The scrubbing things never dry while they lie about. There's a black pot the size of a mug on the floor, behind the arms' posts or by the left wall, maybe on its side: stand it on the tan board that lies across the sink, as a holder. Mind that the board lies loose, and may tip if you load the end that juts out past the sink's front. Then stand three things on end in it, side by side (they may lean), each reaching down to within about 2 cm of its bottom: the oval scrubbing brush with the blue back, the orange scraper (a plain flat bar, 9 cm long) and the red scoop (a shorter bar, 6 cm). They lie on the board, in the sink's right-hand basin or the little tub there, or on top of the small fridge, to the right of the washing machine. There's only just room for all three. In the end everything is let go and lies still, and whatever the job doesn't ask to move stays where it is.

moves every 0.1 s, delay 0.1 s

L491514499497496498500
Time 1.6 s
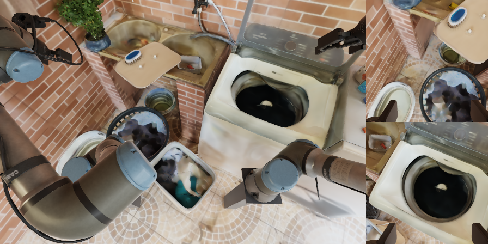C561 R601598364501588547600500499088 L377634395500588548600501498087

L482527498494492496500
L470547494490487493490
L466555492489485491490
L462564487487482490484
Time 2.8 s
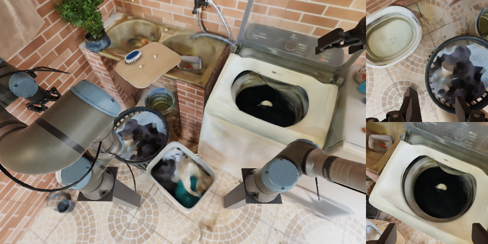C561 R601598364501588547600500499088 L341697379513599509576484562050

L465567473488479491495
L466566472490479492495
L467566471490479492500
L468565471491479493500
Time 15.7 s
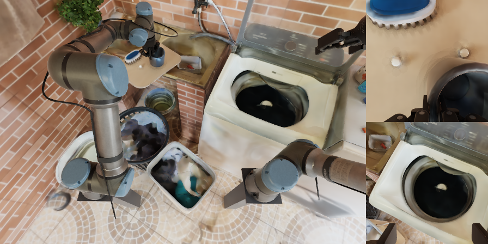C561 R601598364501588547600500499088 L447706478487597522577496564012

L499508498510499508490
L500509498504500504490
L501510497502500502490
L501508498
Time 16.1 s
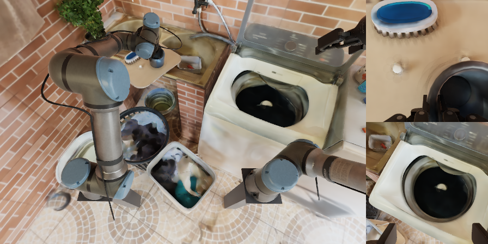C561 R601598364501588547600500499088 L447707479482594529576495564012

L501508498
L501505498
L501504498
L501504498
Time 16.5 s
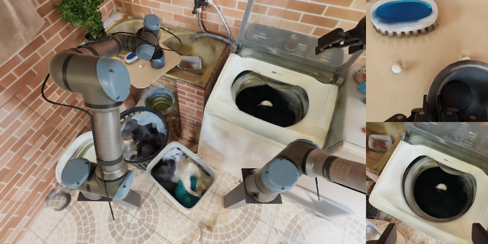C561 R601598364501588547600500499088 L447708478481594530576495565012

L501504498
L501504498
L501503498
L501503498
L501504498
L501503498499500500524
L501503498499500500524
L501503498499500500524
L501502500499500500512
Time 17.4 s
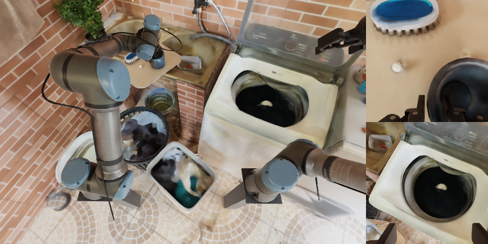C561 R601598364501588547600500499088 L447709478481594529576495565036

L502495498
L503488497
L501476493
L499468492501501500500
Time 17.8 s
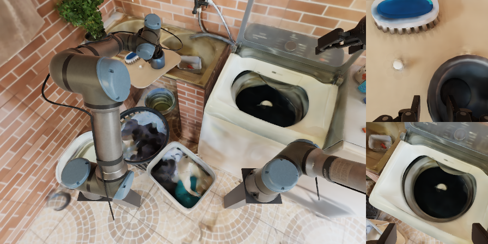C561 R601598364501588547600500499088 L448706477481594528576496565035

L487459488500503500500
L476456485499505499500
L459453481498507499500
L450453479498508498500
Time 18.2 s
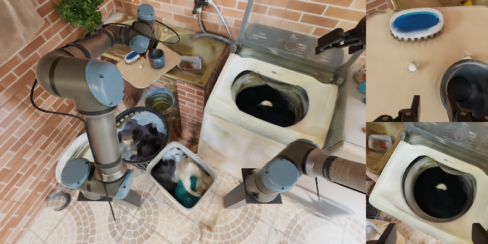C561 R601598364501588547600500499088 L438689470484595527580496559035

L443453478498508498500
L442453477499508498500
L447458478500508499500
L452461479500507499500
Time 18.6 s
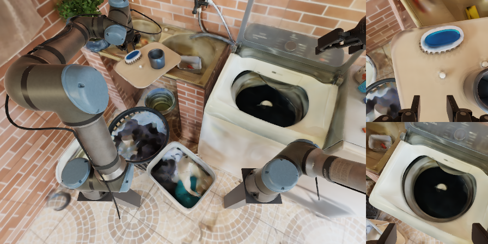C561 R601598364501588547600500499088 L419675463489596527586496552035

L465472484500505499500
L475480489501503499500
L489491495
L496495498
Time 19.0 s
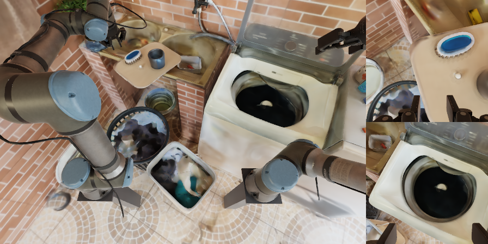C561 R601598364501588547600500499088 L409667459491596528588494547035

hold
hold
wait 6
R492508511497499498500
R484516523494498497500
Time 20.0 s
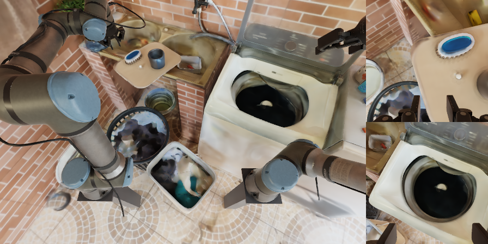C561 R601599364501589546600500499088 L409667459491595528588494547035

R476529539490497495489
R473535546489496495489
R471542553487495494483
R471544556487494495493
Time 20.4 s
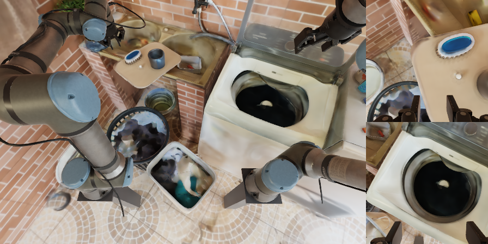C561 R591611380505594534600494504076 L409667459491595528588494547035

R470544558488494496486
R469543558490494497492
R466540558492494497485
R465538559493493498492
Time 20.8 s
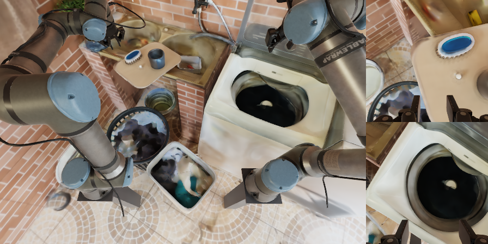C561 R580627402507598521599490513062 L409667459491595528588494547035

R461536558494492498486
R459536557495491497492
R455536555497490496488
R455536554498489496494
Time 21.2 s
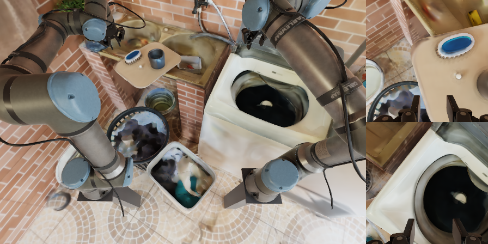C561 R565640423509598515596488525048 L409667459491595528588494547035

R455539553498488495495
R456541552499488494500
R460546551499487493500
R464548550499486493500
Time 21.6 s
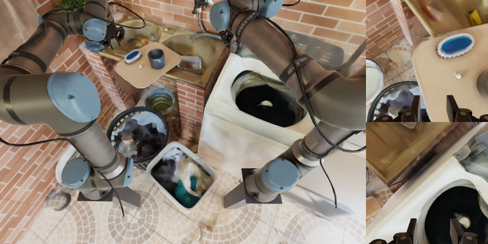C561 R549655443513598516590482539043 L409667459491595528588494547035

R471553549498486493500
R476556549498486493500
R484560549498488494500
R488561549498490494500
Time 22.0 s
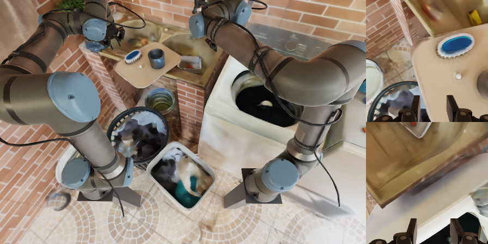C561 R540675461519597516580475555043 L409667459491595528588494547035

R491562549498494497500
R490562549497496499500
R488562549498499502500
R486562548498501503500
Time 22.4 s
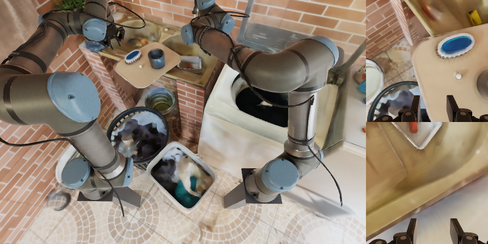C561 R537698479520597514576476561043 L409667459491595528588494547035

R482562547499504505500
R479562547499505507500
R474562545499507508500
R472563543499508509500
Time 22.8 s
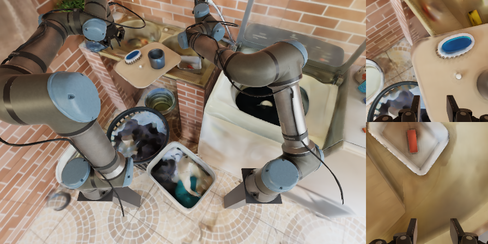C561 R528723498512599512582484555043 L409667459491595528588494547035

R470563540500509510500
R470563538500510511500
R472559532500509510500
R475555526499509510500
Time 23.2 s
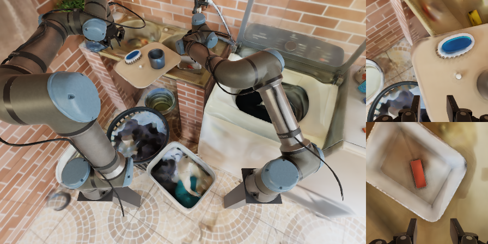C561 R518743511501599511589494546043 L409667459491595528588494547035

R483540517499506507500
R488529511499505505500
R495514505
R498507502
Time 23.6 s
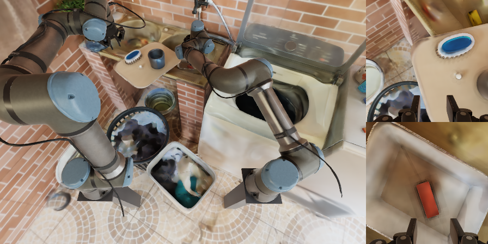C561 R513754515495599511592501540043 L409667459491595528588494547035

hold
R501502500
R501502500
R501502500
hold
